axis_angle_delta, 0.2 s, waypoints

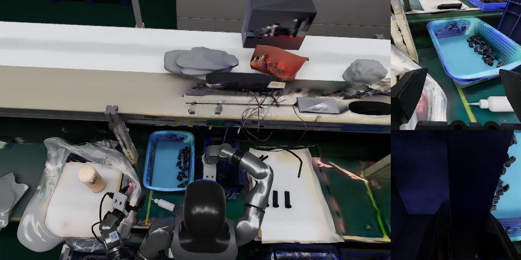R 285 -16 152, 10 6 -99, -3 100 6, 16. L 161 270 151, 88 -39 -28, -38 -92 6, 81. Camera -121 44 1081, 54 0 -84, 3 -100 3

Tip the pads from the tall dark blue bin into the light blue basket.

right position: 0.9 -0.9 -2.6; rotation: -0.80 -0.23 -0.55 4.5; gripper: 0.0
left position: 0.0 0.0 0.0; rotation: 0.28 0.57 -0.77 0.1; gripper: 8.2
